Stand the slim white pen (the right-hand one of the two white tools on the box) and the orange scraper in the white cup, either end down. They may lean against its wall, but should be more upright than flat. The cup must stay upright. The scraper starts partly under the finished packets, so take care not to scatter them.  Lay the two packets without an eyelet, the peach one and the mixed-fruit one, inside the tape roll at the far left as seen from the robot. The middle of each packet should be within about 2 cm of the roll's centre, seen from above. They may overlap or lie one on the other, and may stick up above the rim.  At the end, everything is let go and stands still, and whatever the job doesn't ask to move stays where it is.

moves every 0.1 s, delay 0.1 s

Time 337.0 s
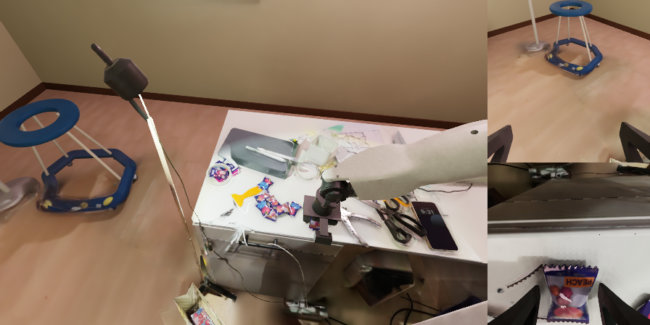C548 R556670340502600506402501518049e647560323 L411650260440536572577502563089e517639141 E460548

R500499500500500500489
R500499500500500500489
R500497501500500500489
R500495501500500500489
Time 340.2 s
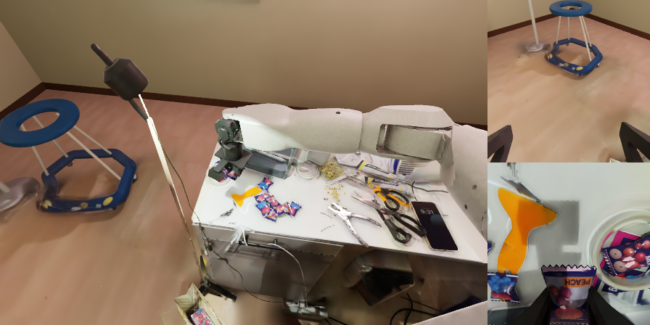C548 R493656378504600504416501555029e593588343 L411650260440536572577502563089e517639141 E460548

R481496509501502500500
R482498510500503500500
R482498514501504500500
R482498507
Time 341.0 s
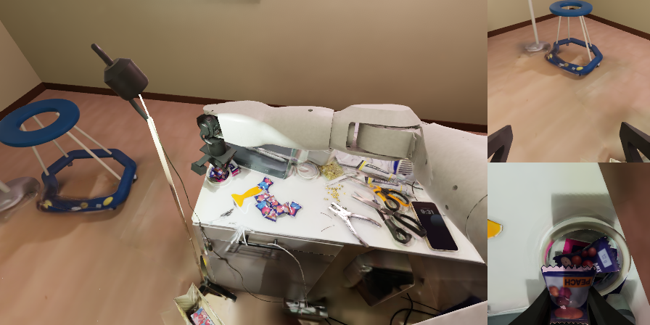C548 R481658384506600504420502560029e578589345 L411650260440536572577502563089e517639141 E460548

R493497504
R495500502
R496503501
R498502501
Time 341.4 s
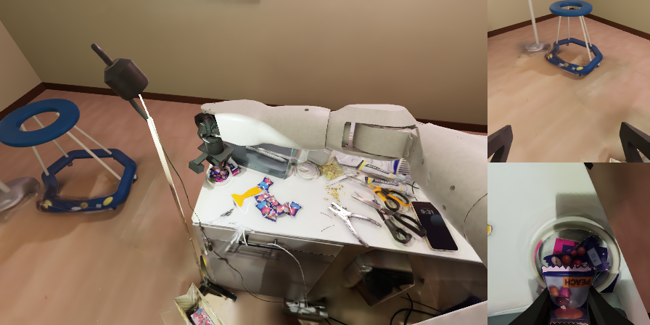C548 R479658386505600504421501562029e576589345 L411650260440536572577502563089e517639141 E460548

R498501500
R498501500
Re499494503
Re500494503
R500497501
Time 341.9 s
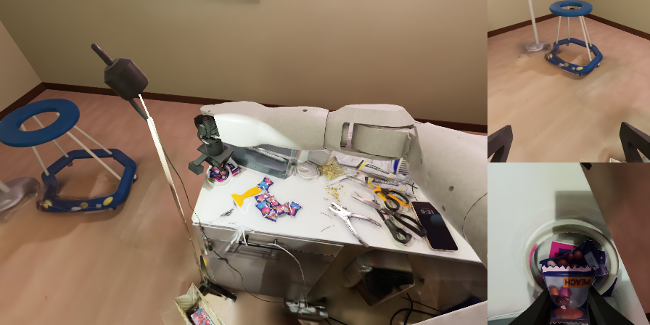C548 R478660386505600504421501561029e575589345 L411650260440536572577502563089e517639141 E460548

R498493504
R498494503
R499497501
hold
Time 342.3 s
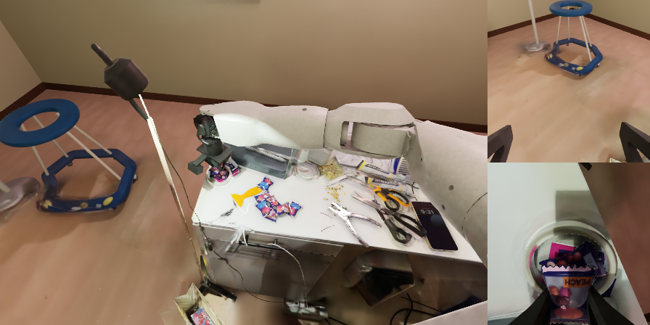C548 R477659386504600504421501561029e575588345 L411650260440536572577502563089e517639141 E460548

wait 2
R500501500
R499502500
R498506499
R498509498
R497510497
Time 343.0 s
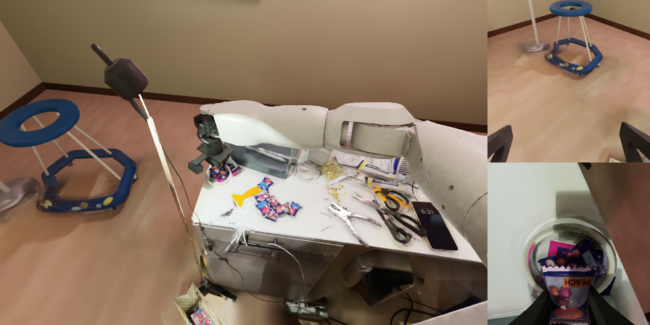C548 R478659387504600504421501561029e575588345 L411650260440536572577502563089e517639141 E460548

R497510496
R499511496
R501511497
R501511498
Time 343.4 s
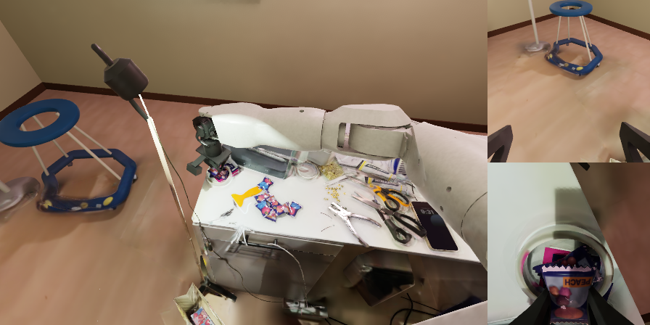C548 R476661387504600505421500562029e573589345 L411650260440536572577502563089e517639141 E460548

R500508498
R500507497
R500507497
R500506498
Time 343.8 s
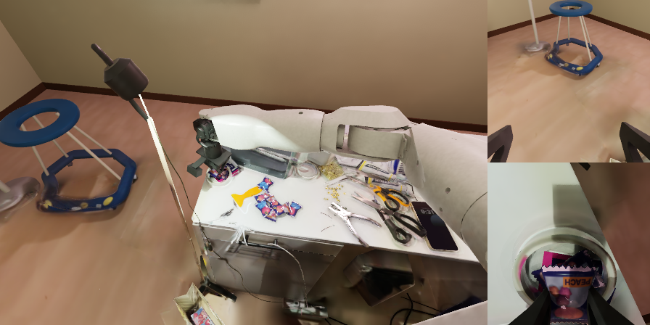C548 R476663387504600505421500562029e573589345 L411650260440536572577502563089e517639141 E460548

R501505498
R501504498500500500514
R501504498500500500513
R501503498499500500509
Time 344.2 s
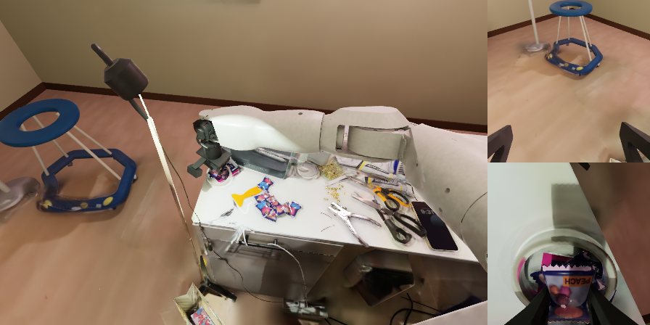C548 R476664386504600505421500562036e573590344 L411650260440536572577502563089e517639141 E460548

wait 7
R500498500
R500497500
R500493501
R500489502
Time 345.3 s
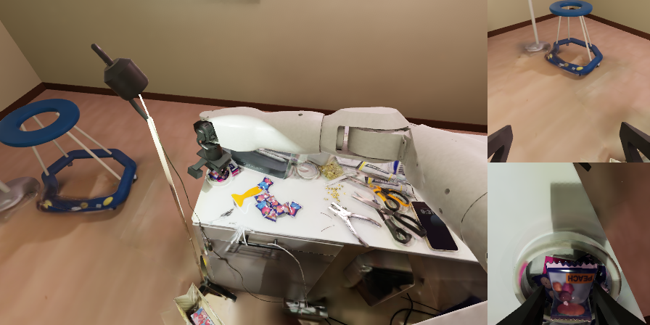C548 R477665386504600504421501562040e573590344 L411650260440536572577502563089e517639141 E460548

R503483497501502500500
R505476494501504500500
R513480488502507500538
R518488483502510500538
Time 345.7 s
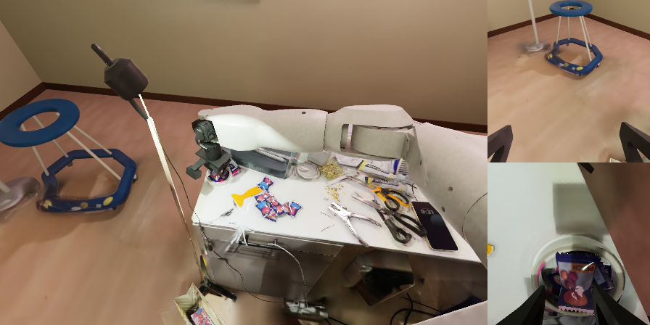C548 R477660382505600504423501564047e576589345 L411650260440536572577502563089e517639141 E460548

R524495476501512499524
R526499472501513498506
R525500473501512498500
R521500477501510499500
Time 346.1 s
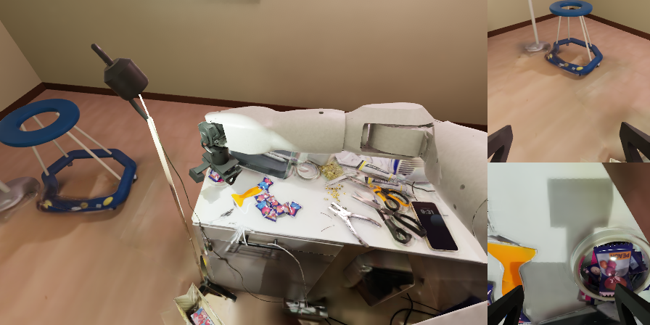C548 R484656372506600505435500576077e585587345 L411650260440536572577502563089e517639141 E460548

R518500481501508499500
R517501485500507499500
R513501489500506499500
R511503492500505499500
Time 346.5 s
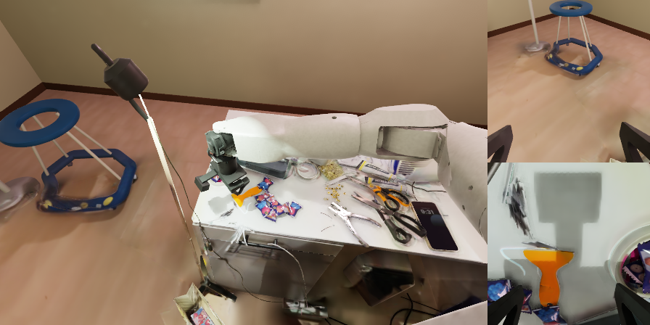C548 R491657364508600505443500582078e592588343 L411650260440536572577502563089e517639141 E460548

R508503493501504500500
R507503494501503500500
R506502495500503500500
R505501498
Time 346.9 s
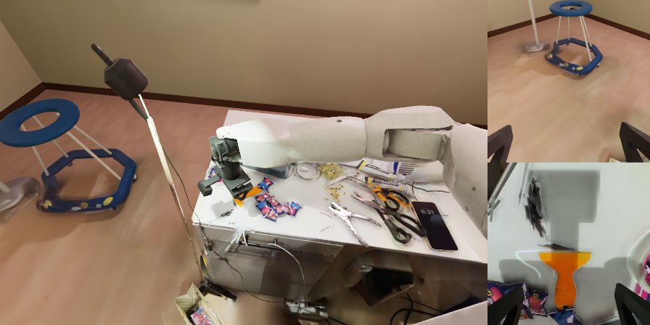C548 R493658361509600504447501585078e594588343 L411650260440536572577502563089e517639141 E460548

R503503500
R502505501
R502504501
R501503500
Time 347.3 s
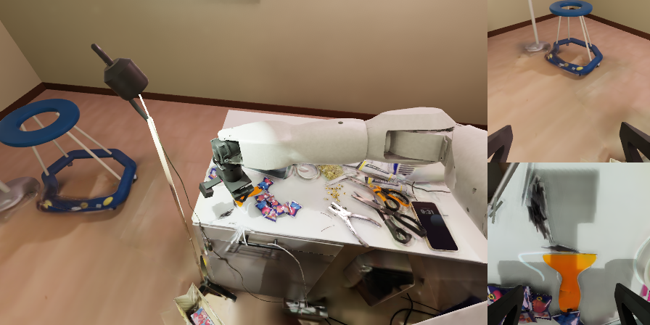C548 R494659360509600504447501585078e595589342 L411650260440536572577502563089e517639141 E460548

R501502501
R501501501
R501500502
R500500502
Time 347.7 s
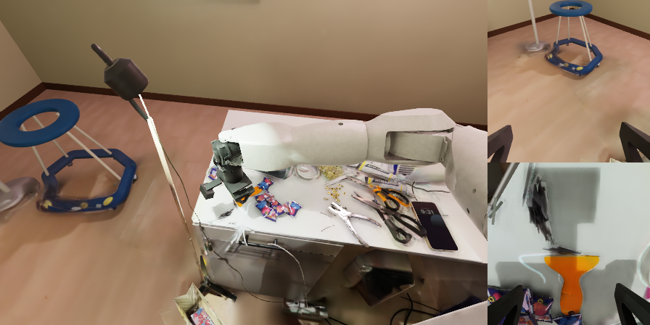C548 R494660360509600504448501585078e595589342 L411650260440536572577502563089e517639141 E460548

hold
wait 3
R500503501
R499506501
R500508500
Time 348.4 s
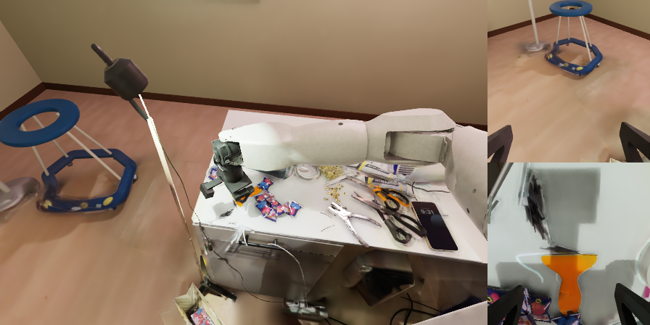C548 R495661361509600504448501586078e595589342 L411650260440536572577502563089e517639141 E460548

R499508499
R498507498500500501500
R498507498
R499508498
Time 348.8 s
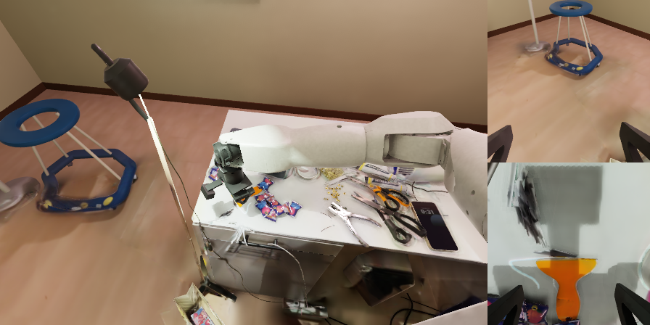C548 R495663361508600505449500586078e595591341 L411650260440536572577502563089e517639141 E460548

R499507498
R498507499e498510495
R498507499e498512494
R499509497
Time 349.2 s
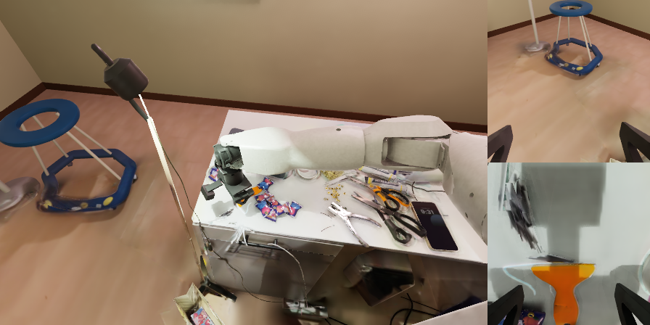C548 R494665362507600506450499586078e595592340 L411650260440536572577502563089e517639141 E460548

R501511495
R500509496
R499506498
R499505499
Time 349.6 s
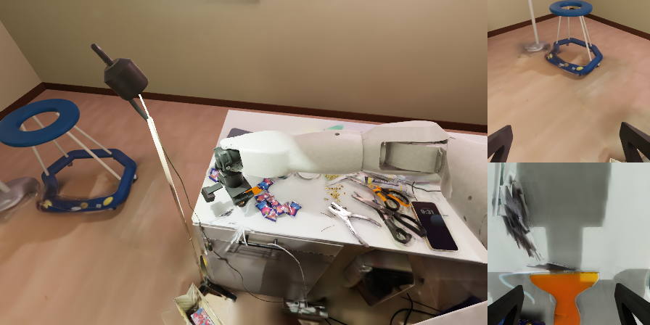C548 R494668362508600505450500587078e595595339 L411650260440536572577502563089e517639141 E460548

R499505499
R499506498e499509495
R499507498e499511494
R499509496
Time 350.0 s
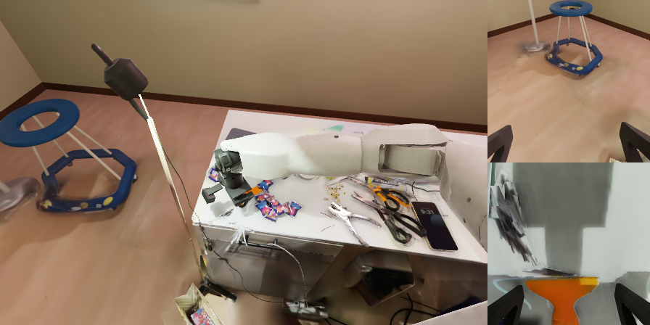C548 R494670362507600506450499586078e595597338 L411650260440536572577502563089e517639141 E460548

R500507496
R500505497
R500505497
R500500500500500500500
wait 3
R500501499500500500495
R500501500500500500495
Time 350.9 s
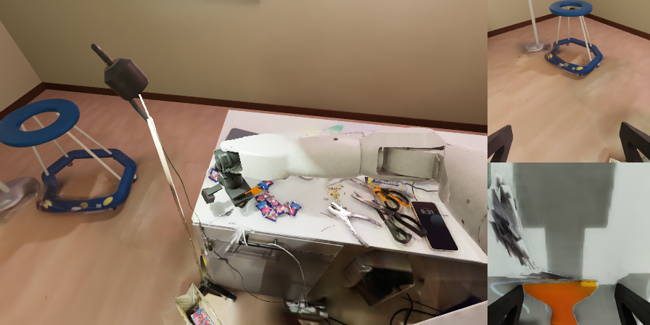C548 R494670362507600505450499587077e594598337 L411650260440536572577502563089e517639141 E460548

R500501500500500500493
R499500501501499500493
R499500501501500500493
R500500501501500500493
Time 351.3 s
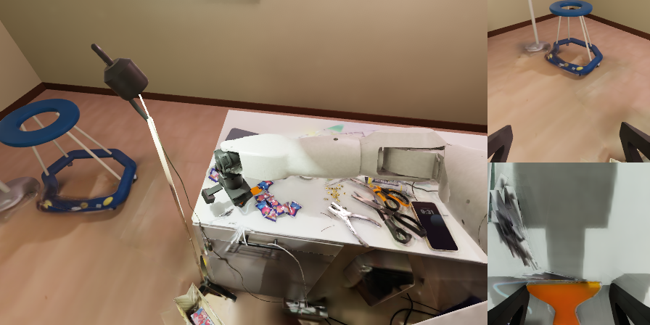C548 R494670362507600504450500587067e594598337 L411650260440536572577502563089e517639141 E460548

R499500502501500500493
R499500502501500500493
R500500502501500500493
R499500502501500500493
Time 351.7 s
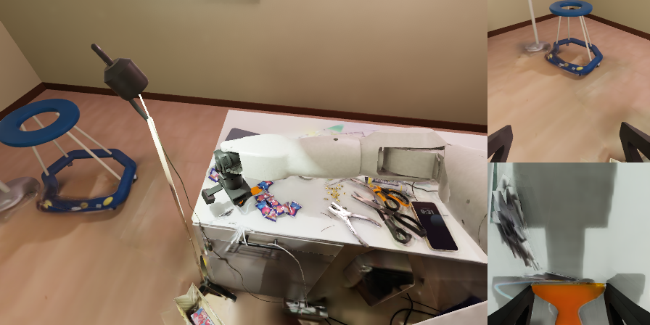C548 R494670361507600504450500587060e594598337 L411650260440536572577502563089e517639141 E460548

R499500502501500500495
R499500502501500500506
R500497502
R500493502
